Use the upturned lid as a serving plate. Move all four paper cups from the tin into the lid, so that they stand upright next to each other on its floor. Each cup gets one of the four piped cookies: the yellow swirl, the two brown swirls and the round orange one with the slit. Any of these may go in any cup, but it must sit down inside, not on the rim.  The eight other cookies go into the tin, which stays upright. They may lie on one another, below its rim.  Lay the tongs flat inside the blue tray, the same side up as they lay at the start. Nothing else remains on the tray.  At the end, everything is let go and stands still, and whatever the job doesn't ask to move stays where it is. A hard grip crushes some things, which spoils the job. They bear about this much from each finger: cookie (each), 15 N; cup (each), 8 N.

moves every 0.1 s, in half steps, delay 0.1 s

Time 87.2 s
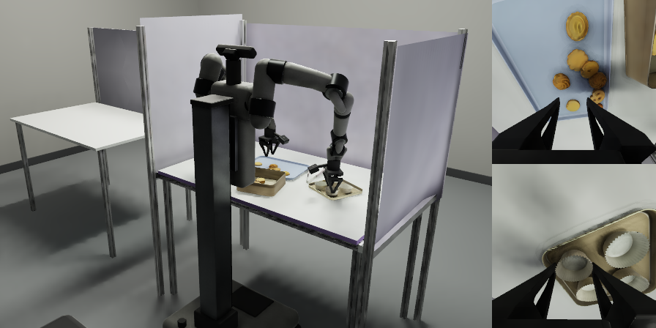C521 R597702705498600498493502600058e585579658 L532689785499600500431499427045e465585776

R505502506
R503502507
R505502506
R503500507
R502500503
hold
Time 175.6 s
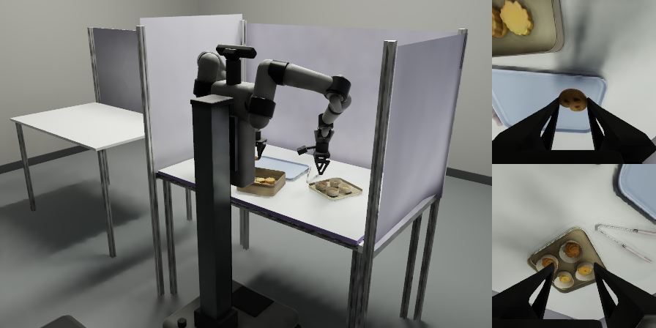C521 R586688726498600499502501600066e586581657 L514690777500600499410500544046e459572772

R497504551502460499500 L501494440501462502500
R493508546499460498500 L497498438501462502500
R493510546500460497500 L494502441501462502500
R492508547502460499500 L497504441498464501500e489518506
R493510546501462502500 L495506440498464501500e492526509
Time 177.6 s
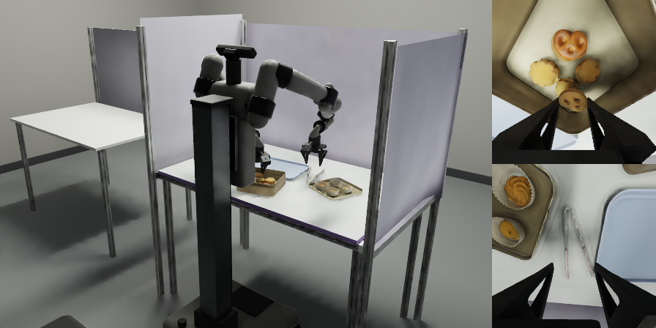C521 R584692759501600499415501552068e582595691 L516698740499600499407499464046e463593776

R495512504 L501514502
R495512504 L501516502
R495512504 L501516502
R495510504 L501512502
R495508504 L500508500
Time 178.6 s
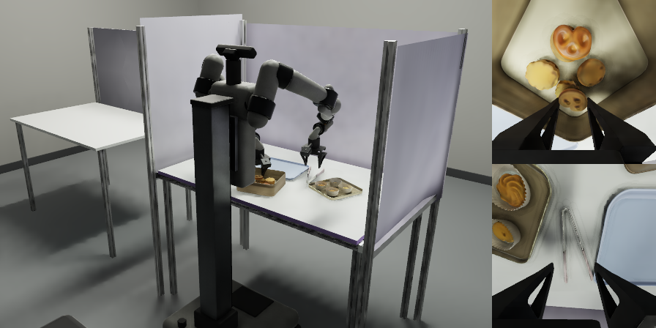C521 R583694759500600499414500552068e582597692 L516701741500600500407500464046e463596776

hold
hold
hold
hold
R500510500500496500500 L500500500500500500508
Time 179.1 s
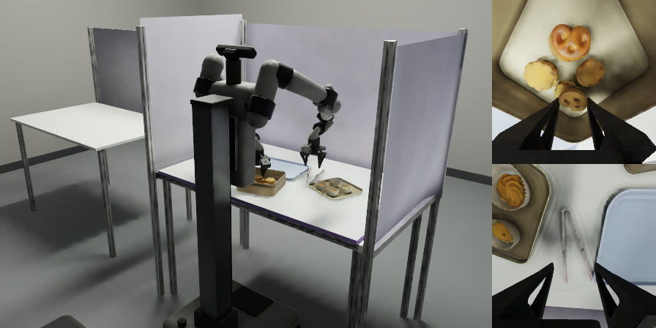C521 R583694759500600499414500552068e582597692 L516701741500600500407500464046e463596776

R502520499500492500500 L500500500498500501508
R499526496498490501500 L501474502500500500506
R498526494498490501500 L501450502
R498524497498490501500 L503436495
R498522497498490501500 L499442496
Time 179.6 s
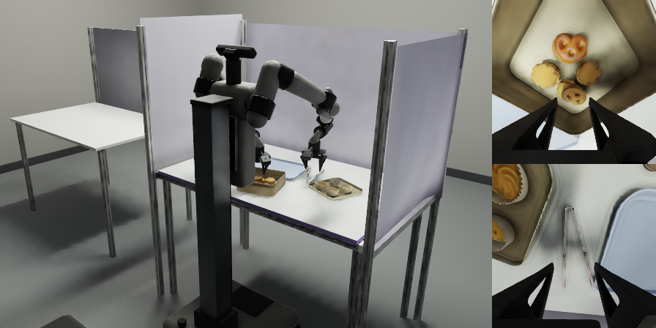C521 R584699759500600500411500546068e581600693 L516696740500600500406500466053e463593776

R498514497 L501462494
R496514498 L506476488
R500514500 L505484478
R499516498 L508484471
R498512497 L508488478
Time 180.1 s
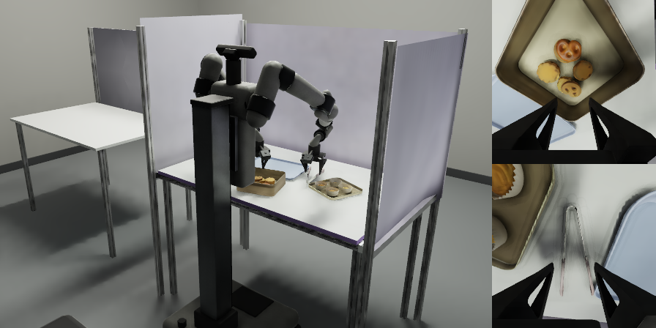C521 R583703759500600499410500543068e580603695 L516690737499600501406500465053e463589775

R499508498 L505492483
R500508500 L505494483
R500508500 L507494479
R498508501 L506494482
R500508500 L508494484
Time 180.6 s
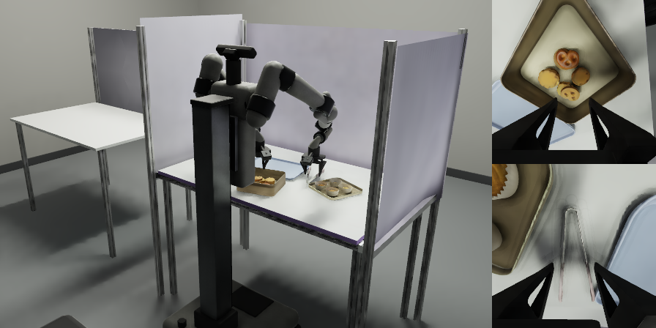C521 R583705758500600499410500543068e579604695 L516689734499600501406499465053e465591775

R500506500 L506494485
R500506500 L506494485e514496499
R501506502 L506494488e512494498
L506494495
L504496502
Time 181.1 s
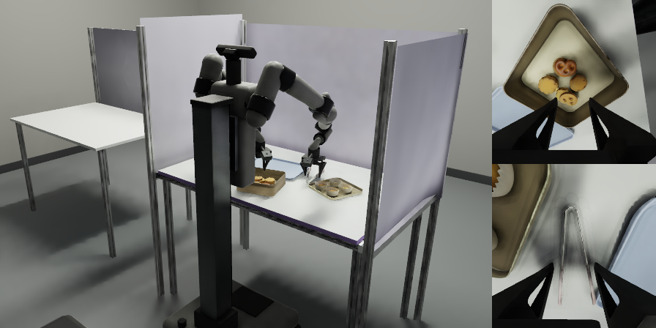C521 R583707759500600499409500543068e579605696 L517688729499600499406499465053e467592775

L502496503
L502496503
L502496503
L502496503
L502496503
L502498503
hold
R500500500500500500460
R500500500500500500460
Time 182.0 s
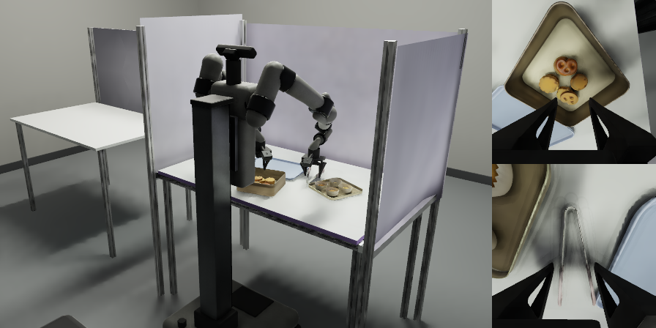C521 R583707759500600499410500543061e579605696 L517688730499600500406499465053e468591775

R500500500500500500460
R500500500500500500475
R500500500500500500490
hold
R500500500500500500495
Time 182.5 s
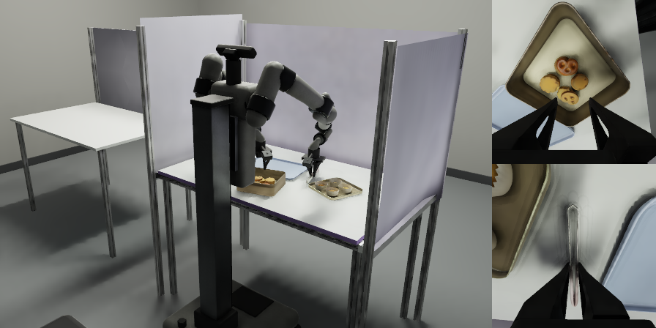C521 R583707759500600499410500543014e579605696 L517688730499600500406499465053e468591775

R500500500500500500495
R499500498500500500505
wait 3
R502470499
R500442500502500499500
R506424501
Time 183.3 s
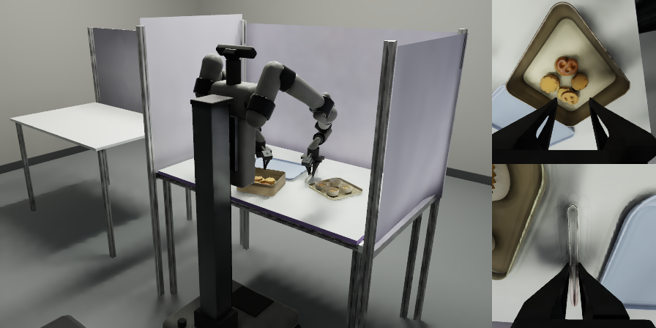C521 R581705758497600499410498543014e579604695 L517688730499600500406499465053e468591775

R514422502
R512452498
R505486493
R502500493
R499502493
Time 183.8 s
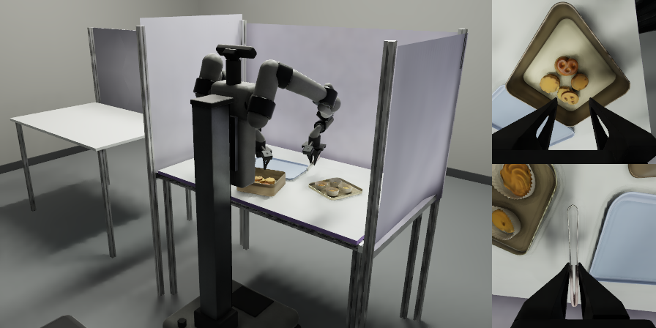C521 R583692760500600502410499543014e581596692 L517688730499600500406499465053e468591775

R499502493
R499502493
R499500496
hold
hold
hold
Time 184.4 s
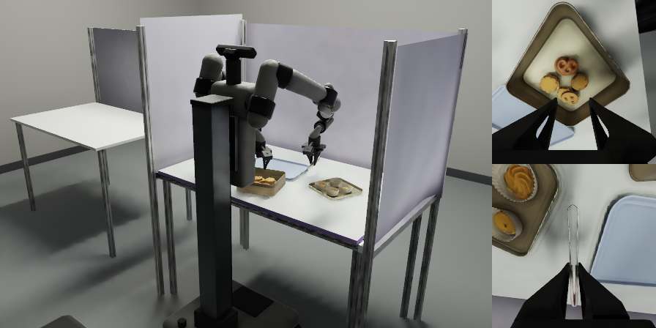C521 R583692760500600501410500543014e581596692 L517688730499600500406499465053e468591775

R479502512500516500500
R457504526500534500500
R446504535500540500500
R444502539500538500500
R443504538500536500500
R443506535500536500500
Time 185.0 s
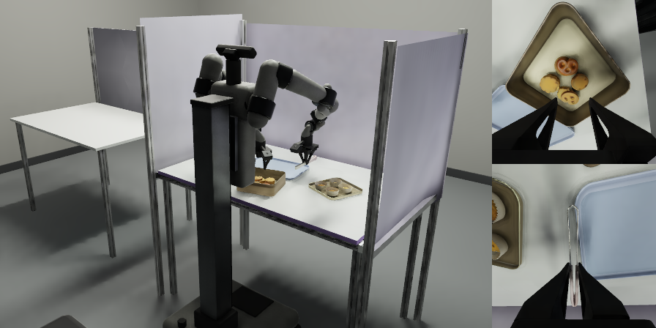C521 R574693766500600500427500568014e581596693 L517688730499600500406499465053e468591775

R442508533500538500500
R442508533501538502500
R441506535501536502500
R441506532500536500500
R439508533500536500500
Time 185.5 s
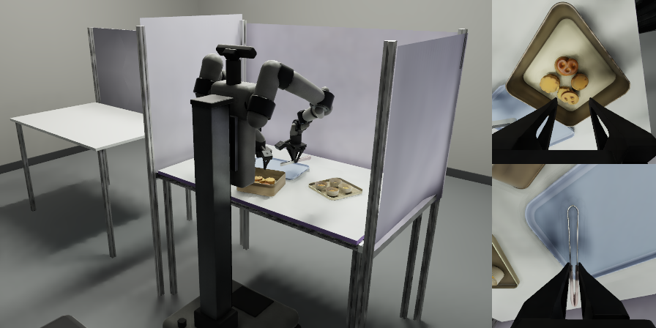C521 R562694774501600500454500589014e579600696 L517688730499600500406499465053e468591775

R438508534500536503500
R439508533500536503500
R439508533501536502500
R441510532501534502500
R447510530500530503500
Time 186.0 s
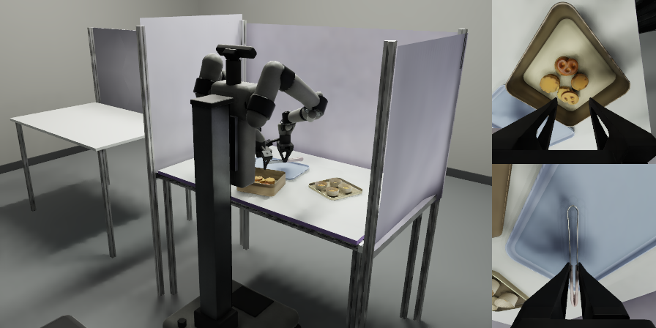C521 R549696781501600500486500599014e573606703 L517688730499600500406499465053e468591775

R461508521500520503500
R481514515500516500500
R489520512500514500500
R492516509500508500500
R495514507
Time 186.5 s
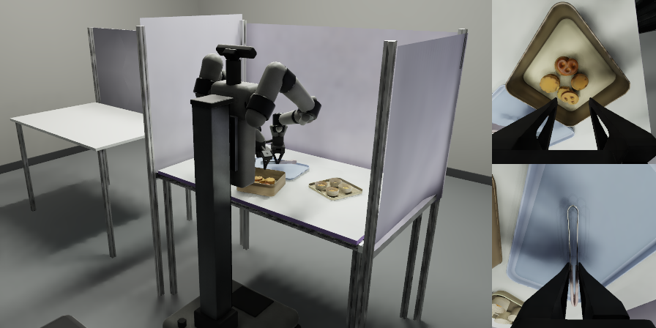C521 R542700784500600498501502600014e568611707 L517688730499600500406499465053e468591775

R501512507
R502516506
R501514507
R499512508
R499512508
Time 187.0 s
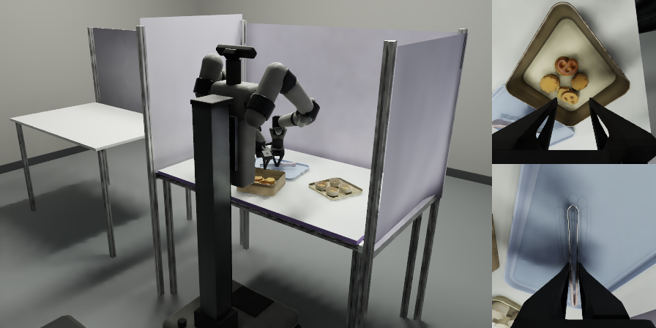C521 R541703784500600497502503600014e567613708 L517688730499600500406499465053e468591775

R500514510
R499508508
R499502508
R499498508
R499498508
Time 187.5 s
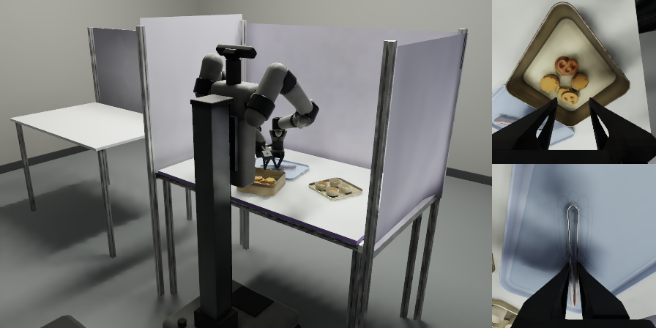C521 R541705784500600497502503600014e566614708 L517688730499600500406499465053e468591775

R500500510
R502500509
R499500506
hold
hold
R500498503502500499540
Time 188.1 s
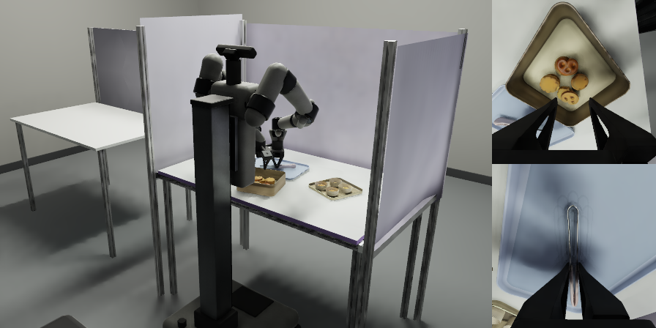C521 R541705785500600498502502600014e566614708 L517688730499600500406499465053e468591775

R501500502500500500540
R500500500501500502540
R500500500500500500522
R500502497500500500511
R500502497
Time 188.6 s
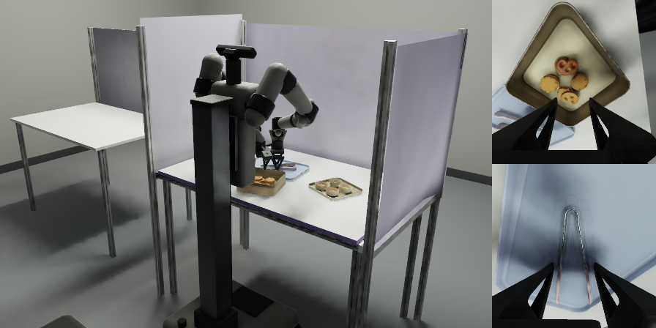C521 R541705785500600499502501600068e566614708 L517688730499600500406499465053e468591775

R500474497
R499448496
R504430489
R516426482
R524440463
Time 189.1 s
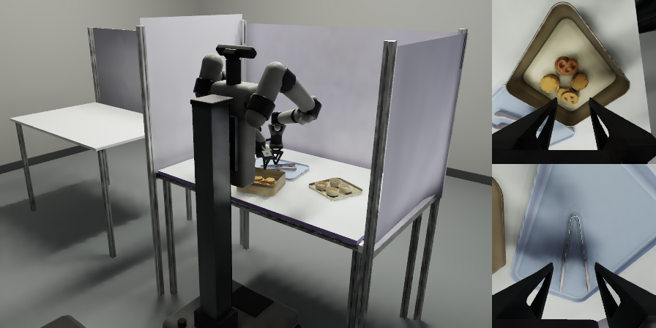C521 R540695784499600500501500600069e569610706 L517688730499600500406499465053e468591775

R525450452
R526462446
R524476450
R520482458
R516488475
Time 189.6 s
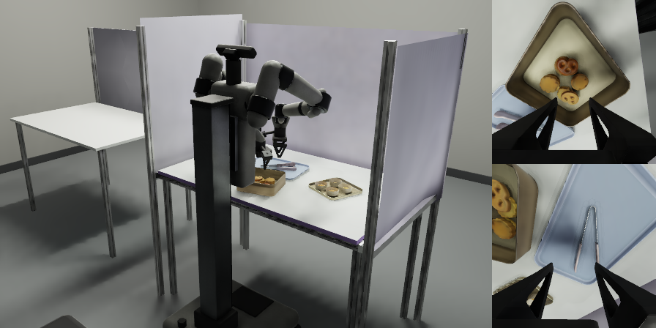C521 R543685774499600500502500600069e577601698 L517688730499600500406499465053e468591775

R511490478
R508490478
R508490478
R510492484
R509492485
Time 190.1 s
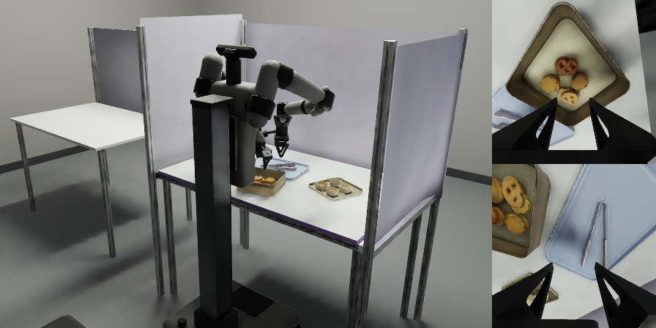C521 R545683769499600499502501600069e580599694 L517688730499600500406499465053e468591775

R507494487
R506494488
R506494488
R505494491
R506496495
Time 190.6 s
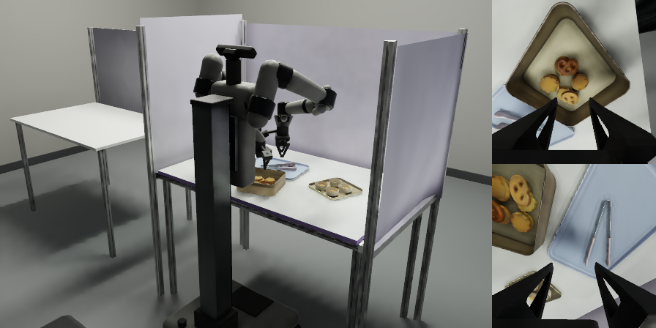C521 R546682767499600499502501600069e581597692 L517688730499600500406499465053e468591775

R504498499
R502498499
hold
hold
hold
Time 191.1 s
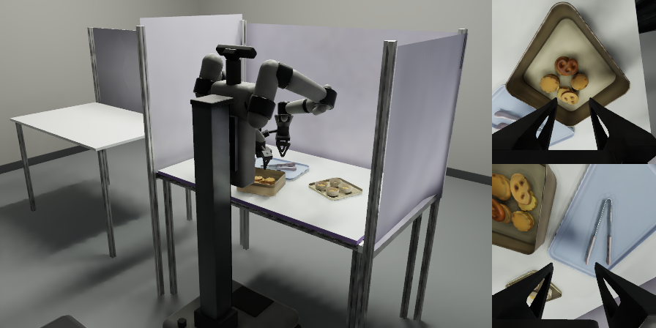C521 R546681766499600499502501600069e581597692 L517688730499600500406499465053e468591775

hold
hold
hold
hold
hold
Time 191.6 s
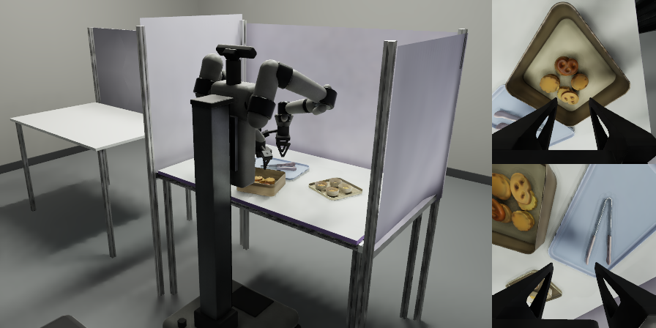C521 R546681766499600499502501600069e581596692 L517688730499600500406499465053e468591775

hold
hold
hold
hold
hold
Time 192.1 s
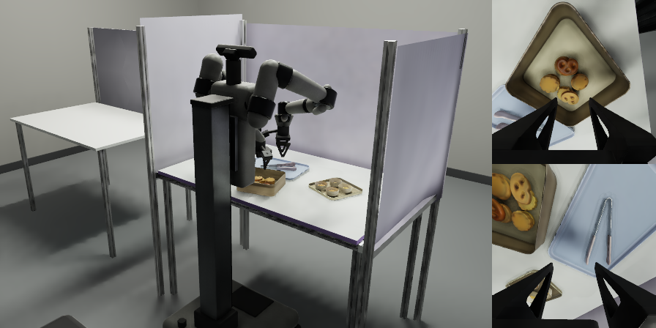C521 R546681766499600499502501600069e581596692 L517688730499600500406499465053e468591775

done
